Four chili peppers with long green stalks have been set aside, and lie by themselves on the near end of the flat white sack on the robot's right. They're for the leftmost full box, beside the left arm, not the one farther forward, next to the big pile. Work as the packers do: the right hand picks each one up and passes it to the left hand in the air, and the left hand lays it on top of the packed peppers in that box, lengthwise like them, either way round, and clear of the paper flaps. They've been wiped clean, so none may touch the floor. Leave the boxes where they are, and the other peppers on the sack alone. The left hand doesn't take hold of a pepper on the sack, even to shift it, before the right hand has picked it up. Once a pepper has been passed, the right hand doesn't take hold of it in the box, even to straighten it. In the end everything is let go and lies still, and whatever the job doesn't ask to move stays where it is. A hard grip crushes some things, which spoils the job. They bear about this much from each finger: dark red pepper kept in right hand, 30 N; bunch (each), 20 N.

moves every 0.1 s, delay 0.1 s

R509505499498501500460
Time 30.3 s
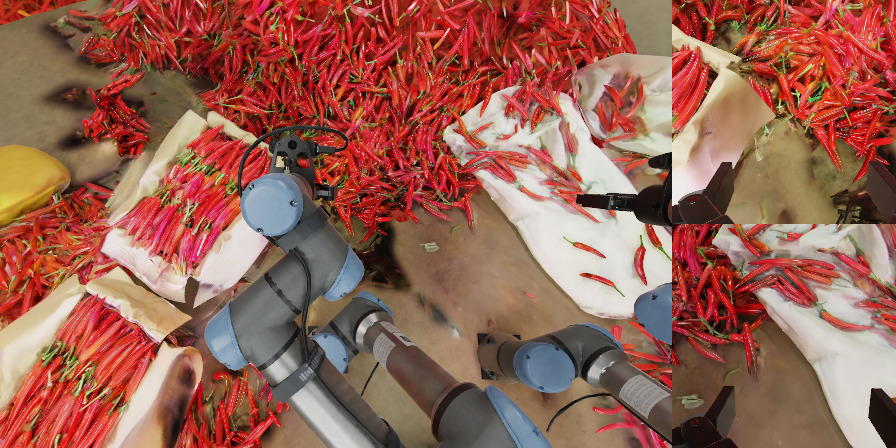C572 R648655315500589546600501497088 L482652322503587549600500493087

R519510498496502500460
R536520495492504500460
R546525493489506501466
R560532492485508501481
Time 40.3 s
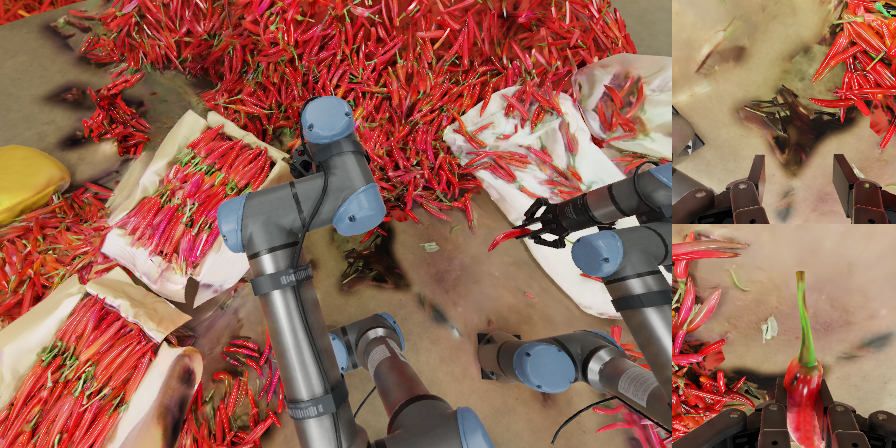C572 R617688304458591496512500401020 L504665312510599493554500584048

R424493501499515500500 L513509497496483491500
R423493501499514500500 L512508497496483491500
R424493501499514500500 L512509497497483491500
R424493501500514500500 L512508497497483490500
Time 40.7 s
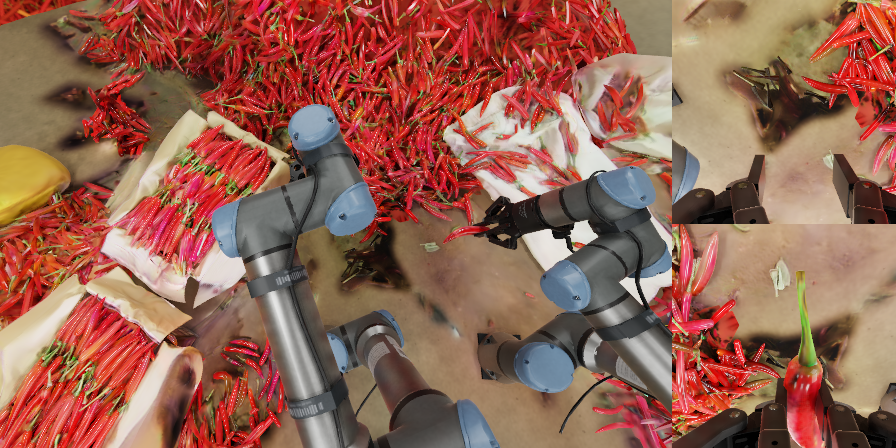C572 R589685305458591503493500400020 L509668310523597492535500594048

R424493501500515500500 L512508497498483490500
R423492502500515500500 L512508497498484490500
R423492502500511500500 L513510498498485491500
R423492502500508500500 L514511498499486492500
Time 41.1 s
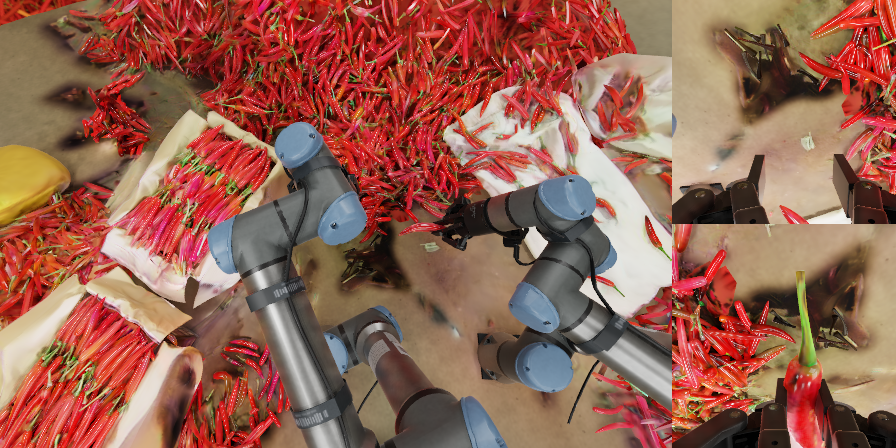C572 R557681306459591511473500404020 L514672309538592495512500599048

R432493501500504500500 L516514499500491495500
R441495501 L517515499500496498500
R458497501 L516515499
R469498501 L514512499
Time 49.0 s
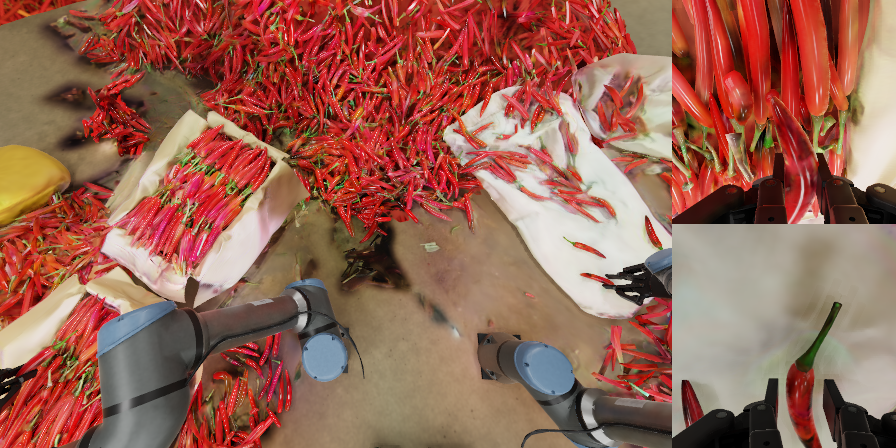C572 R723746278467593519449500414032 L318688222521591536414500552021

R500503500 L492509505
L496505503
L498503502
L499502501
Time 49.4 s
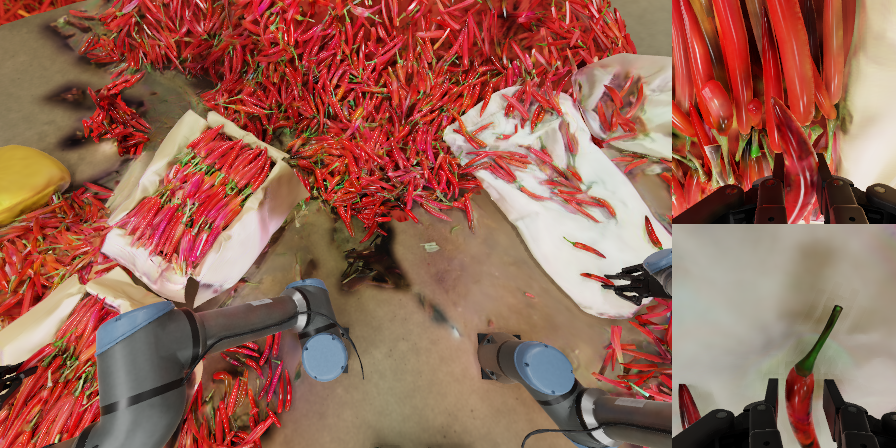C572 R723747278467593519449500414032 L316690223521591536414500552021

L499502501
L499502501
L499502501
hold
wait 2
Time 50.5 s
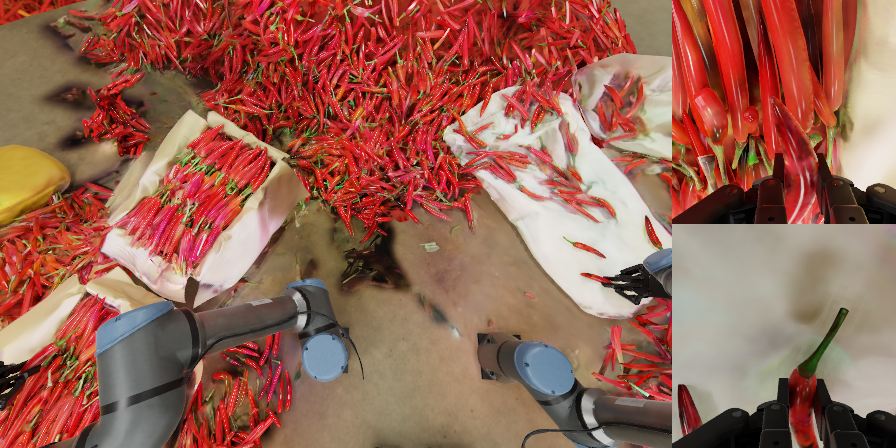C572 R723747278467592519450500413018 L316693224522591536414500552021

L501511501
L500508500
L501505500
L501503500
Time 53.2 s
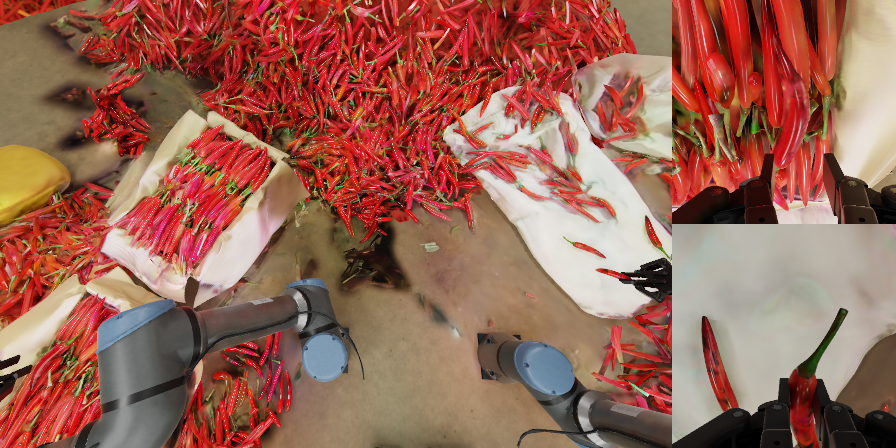C572 R720727278467593518450500413017 L317683226522591536414500552035

L504487506
L502494503
L500498501
hold
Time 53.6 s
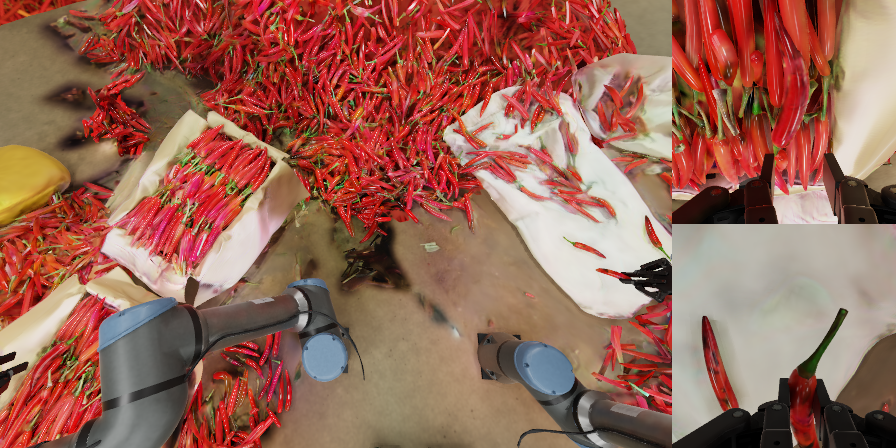C572 R719727279467593519450500413017 L318680228522591536414500552035

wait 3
R504512499
R509524499
R510535498
R509537498
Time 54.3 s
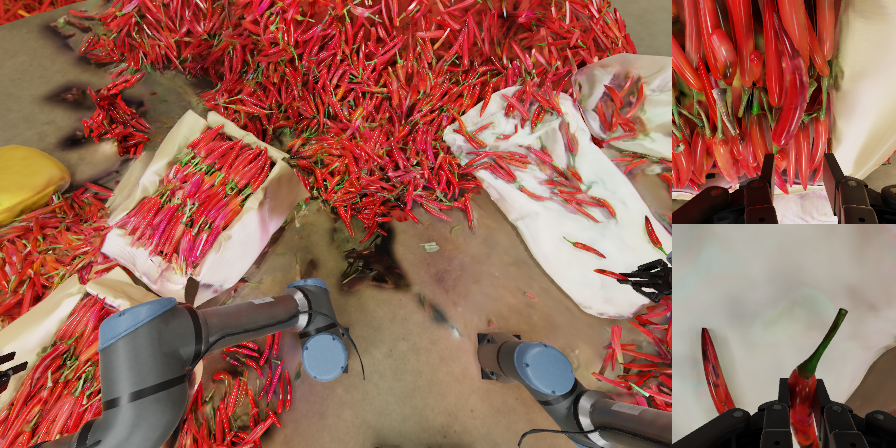C572 R722732279467593519450500413017 L318680228521591536414500552035

R504533498
R502528499
R499519499
R500514499
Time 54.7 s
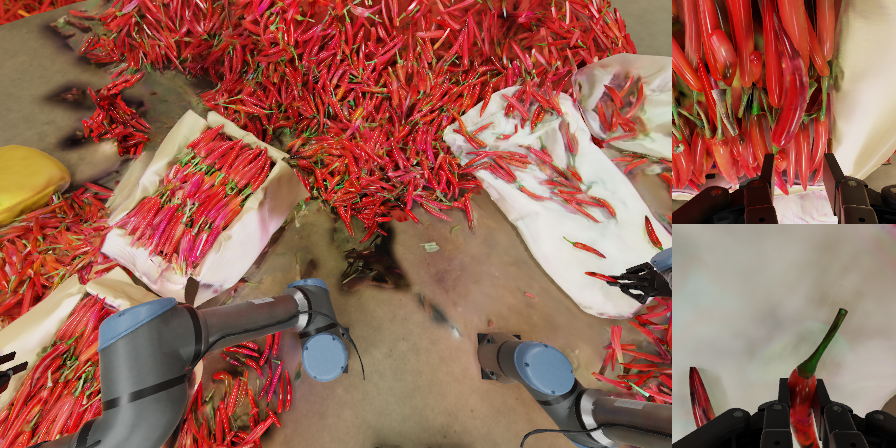C572 R723744278467592519450500413017 L318680228522591536414500552035

R499509499
R500507499
R499504499
hold
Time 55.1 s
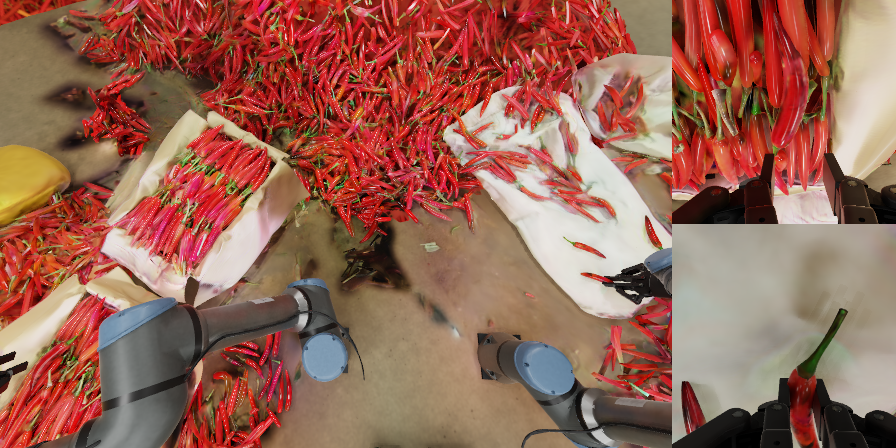C572 R723747278467592519450500413017 L318680228522591536414500552035

hold
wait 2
R500500500500500500507
R500500500500500500507
R500500500500500500507
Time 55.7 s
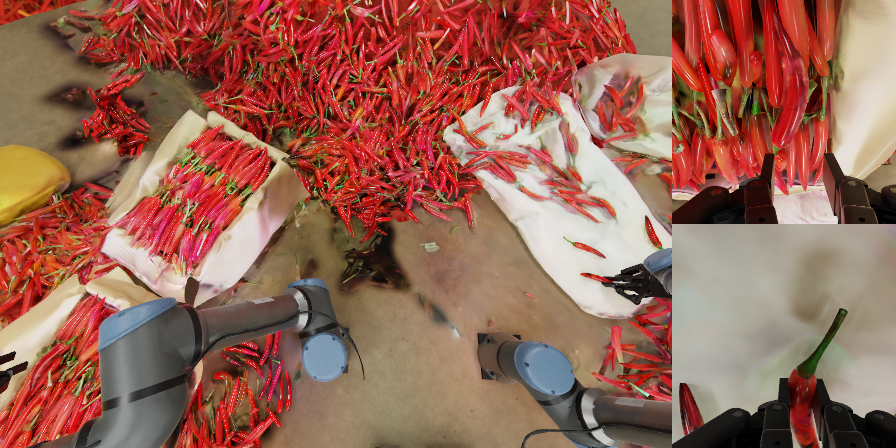C572 R723747278467592519450500413024 L318680228522591536414500552035

hold
hold
hold
R500500500500500500492
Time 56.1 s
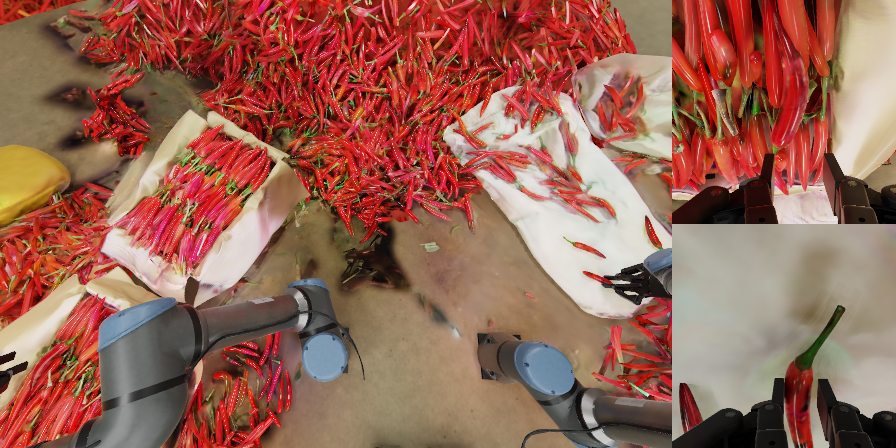C572 R723747278467592519450500413024 L318680228522591536414500552035

R500500500500500500492
R500500500500500500492
hold
hold
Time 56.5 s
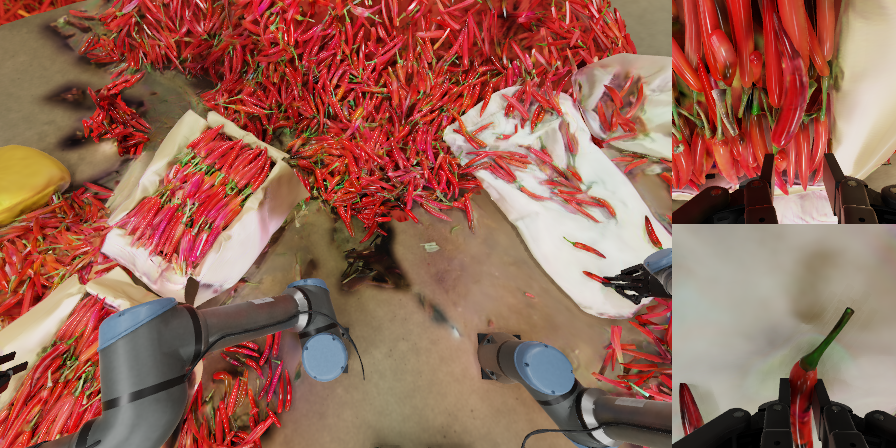C572 R723747278467592519450500413017 L318680228522591536414500552035

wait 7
R499495500
R498491500
R497482501
R497476502
R495469502
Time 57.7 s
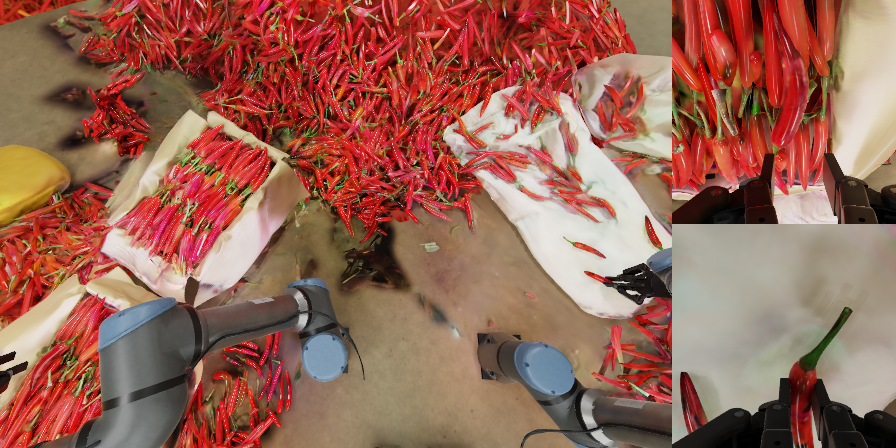C572 R722743278467592518450499413017 L318680228522591536414500552035

R494467502
R495468502
R496472502
R497480502
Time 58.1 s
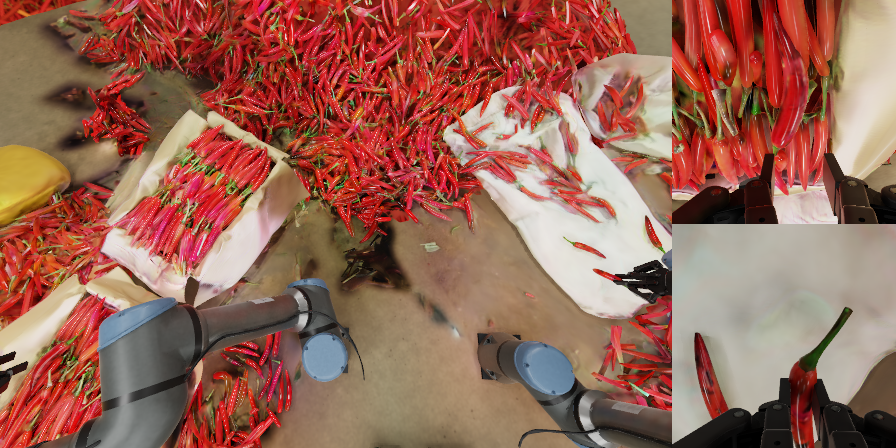C572 R720732278467593518450499413017 L318680228522591536414500552035

R497485502
R499492501
R500495501
hold
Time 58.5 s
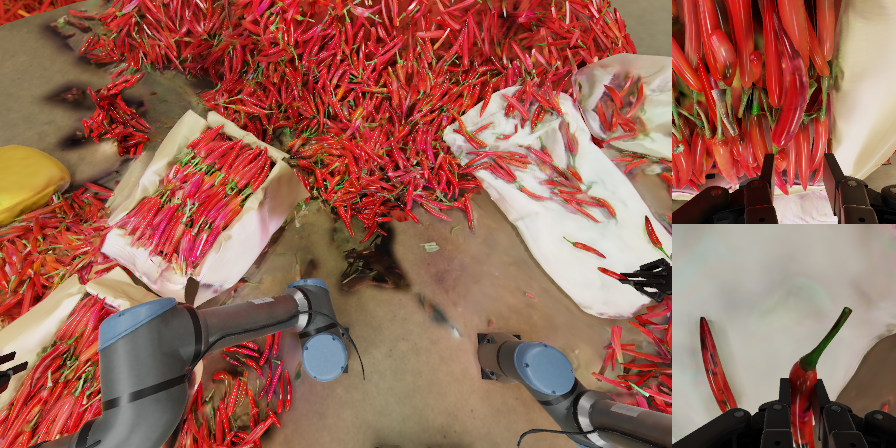C572 R719727278467593518450499413017 L318680228522591536414500552035

hold
hold
R492494502 L509499506500501500514
R484490503 L519499511500502500514
R469482504500499499500 L536496521500506500514
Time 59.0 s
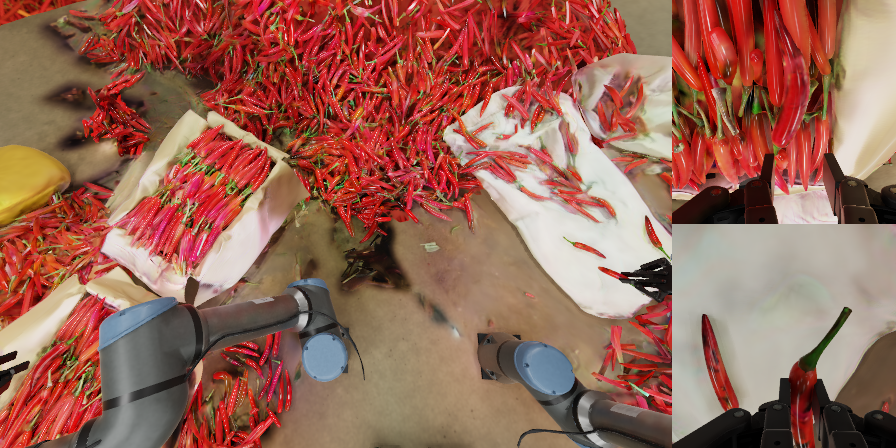C572 R718726279467593519450500413017 L320680229522591536415500552040

R461477505500498500500 L546494526500509500500
R448470506500496500500 L560493534500512500500
R442468508500496500500 L567493537500513500500
R436468508500496499500 L572493540500514501500
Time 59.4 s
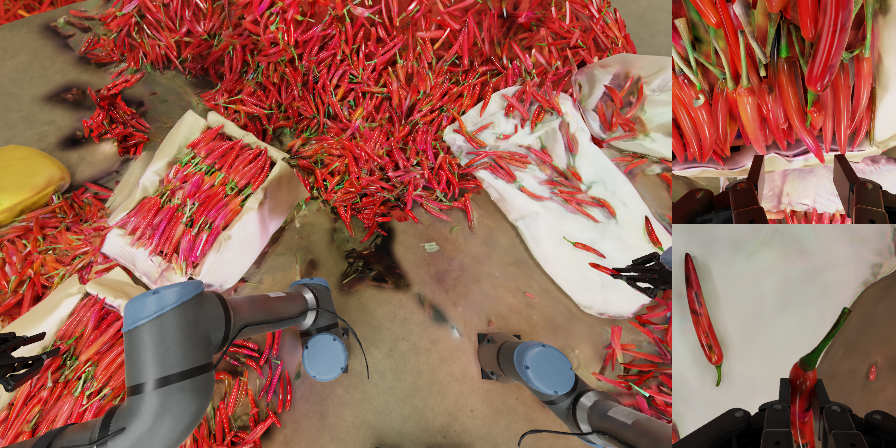C572 R703717281467593518453500412017 L338679239527590534421500562048

R436470509500497500500 L571494540500514501500
R435473508500496500500 L571494540500514501500
R434474509499496500500 L571494539500514500500
R433477508499496500500 L572493538500515500500
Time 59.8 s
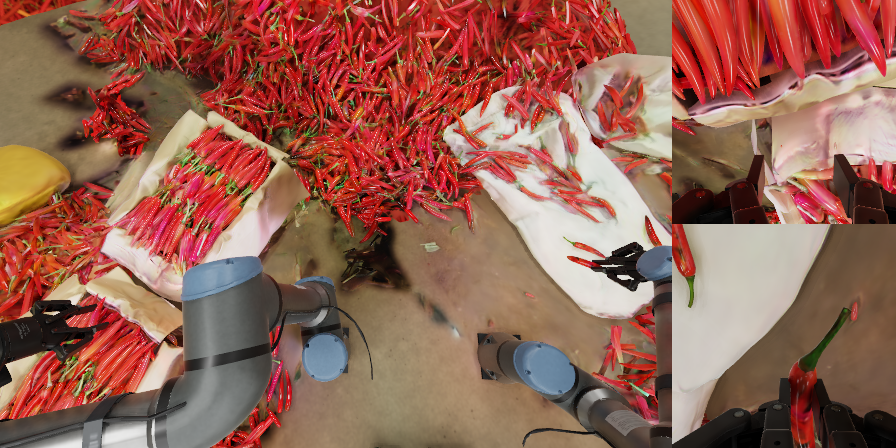C572 R679705285466593516457500410017 L364677254532590529434500575048

R433479508499497500500 L572494537499514500500
R432482508500496500500 L573494537499514501500
R432482509500496500500 L573494537500514501500
R432484509500496500500 L574494536500515501500
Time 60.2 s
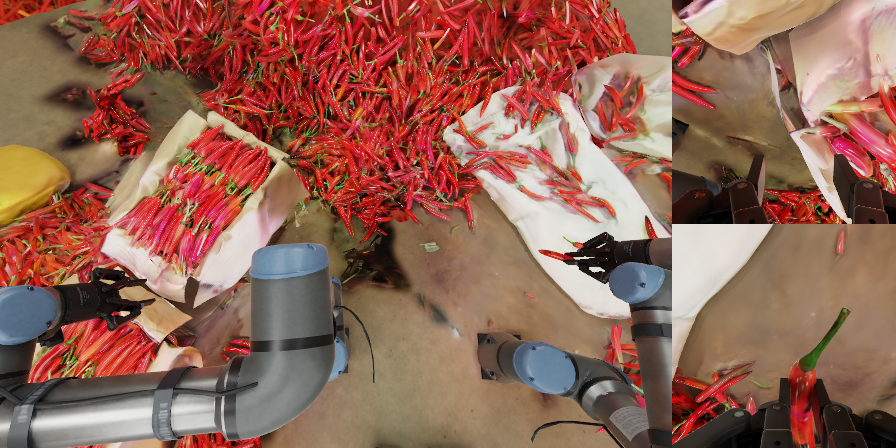C572 R654697289466593514461500408017 L391675267536591522448500585048

R431485509500497500500 L574494535500514500500
R431487509500496499500 L575494533500514500500
R431488509500496499500 L574494532500514500500
R431490509500496499500 L575494531500514500500
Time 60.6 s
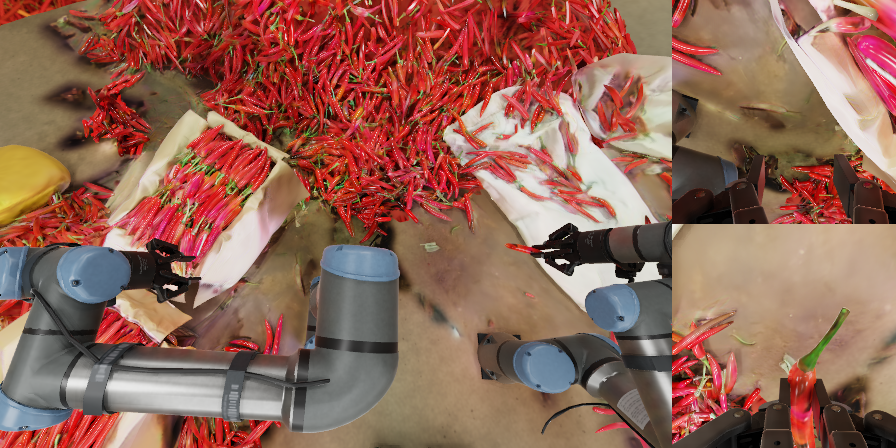C572 R626691293466593512467500406017 L421673281540591514467500594048

R430489510500497500500 L576494530500514500500
R430490510500496500500 L577494529500514500500
R430490510500496500500 L577494528500514500500
R430490510500496500500 L577494525500514500500
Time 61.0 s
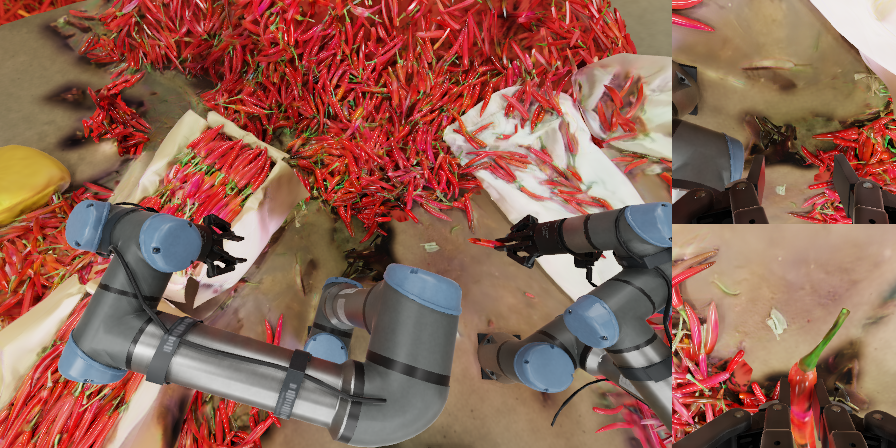C572 R600688297465593511471500404017 L449671292542590506484500599048

R430490510500497500500 L578494523500514500500
R430491510500497500500 L578495522500513500500
R430491510500496499500 L579497522500512500500
R430491510500496499500 L579500521500507500500
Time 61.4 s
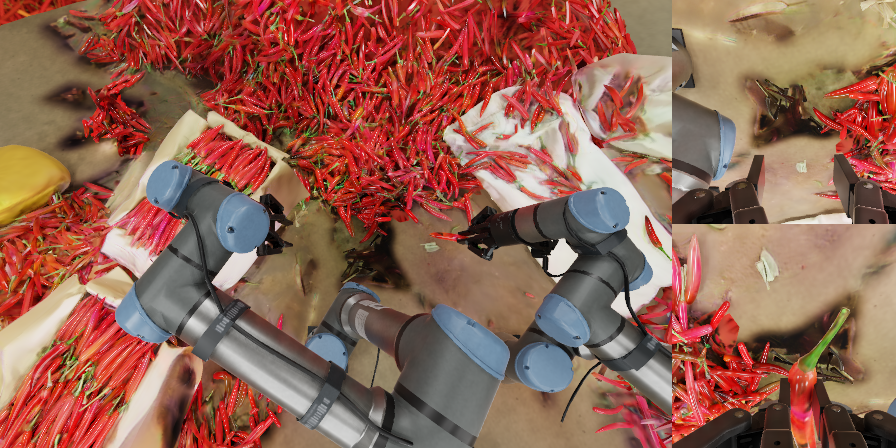C572 R578684300465593509475500403017 L475669299543590500500500600048

R430490510500496499500 L579502520501503501500
R430491510 L573506517
R430491510500498500500 L567508515
R438492509 L555513510
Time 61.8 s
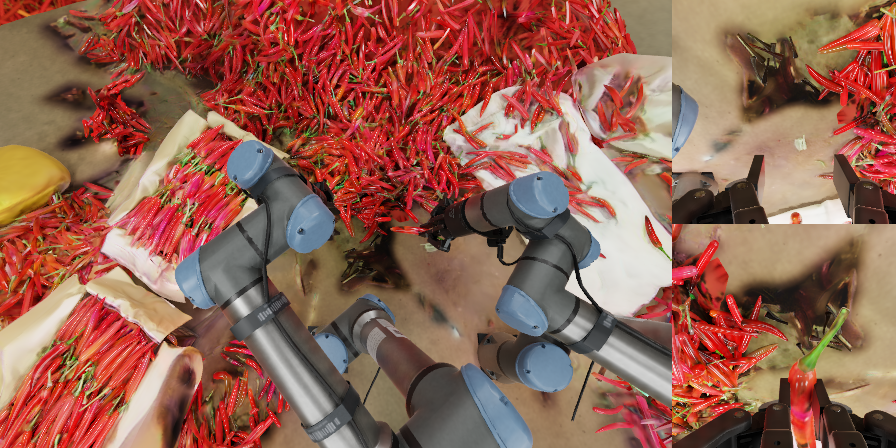C572 R552681304465593508479500402017 L502670306542591499504500600048

R445493508 L547516507
R461495506 L533518503
R471497504 L526518501
R487499502 L516515499
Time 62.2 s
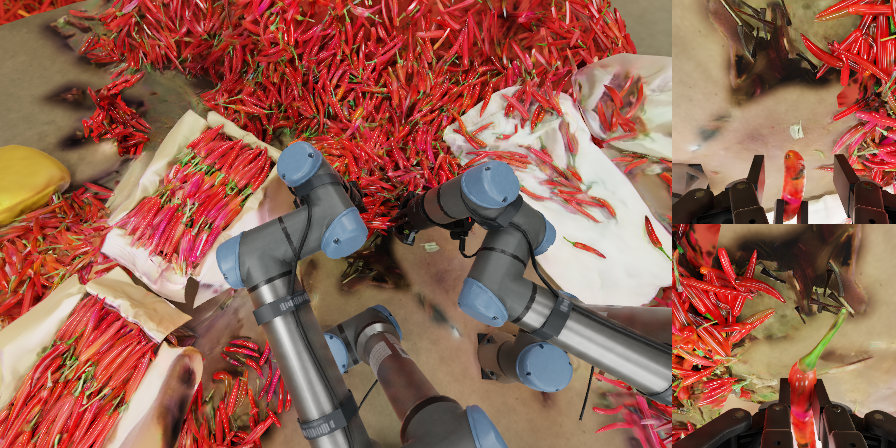C572 R534678307465593507480500402017 L518676308542591498504500600048

R494500501 L513511499
L506505499
L503502500
hold
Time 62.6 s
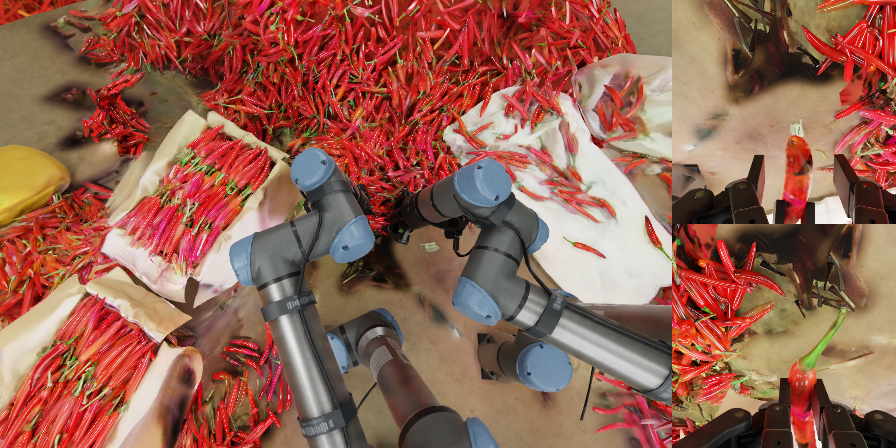C572 R531678307465593507480500402017 L523680308542591498504500600048

hold
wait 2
L500500499500502500468
L500500499500503500468
L500500499499503500468
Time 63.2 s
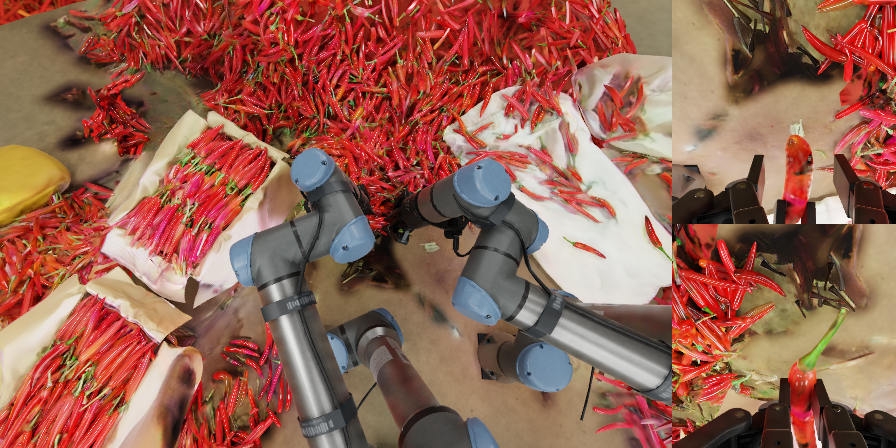C572 R531678307465593507480500402017 L523680308542591498505500600041

L500500500500501500483
hold
hold
hold
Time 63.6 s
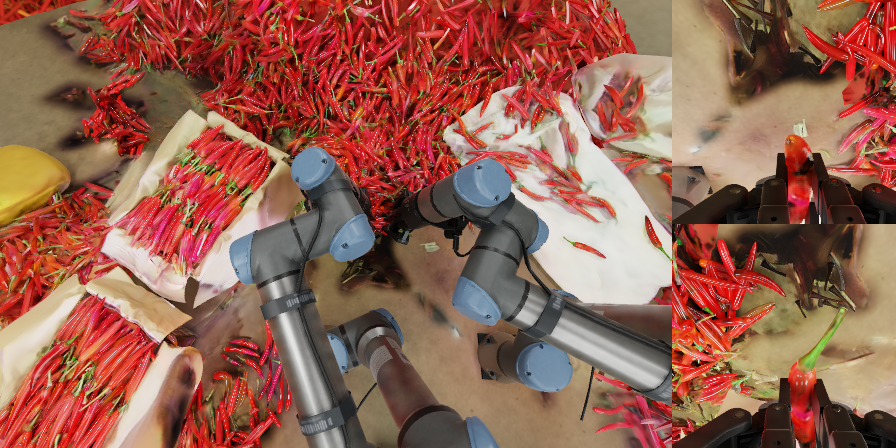C572 R531678307465593507480500402017 L523680308542591497507500600017

hold
R500500500500500500517
R500499500500500500517
R500499500500500500517
